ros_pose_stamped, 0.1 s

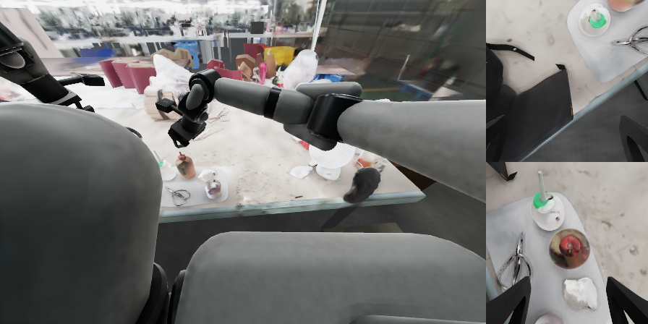R 482 276 213, 21 53 -82, 93 -38 -1, 60. L 440 514 300, 16 -9 -98, -57 -82 -2, 88. Base. Camera 63 61 532, 70 1 -71, 1 -100 0
right_pose: {position: {x: 0.4819, y: 0.2760, z: 0.2130}, orientation: {x: -0.792, y: -0.531, z: -0.248, w: 0.170}}
right_gripper: {position: 0.0597}
left_pose: {position: {x: 0.4400, y: 0.5138, z: 0.2995}, orientation: {x: 0.950, y: -0.298, z: 0.093, w: 0.021}}
left_gripper: {position: 0.0877}
base: {forward: 0.0000, left: 0.0000, turn_left: 0.000}

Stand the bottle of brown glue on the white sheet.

finished: true
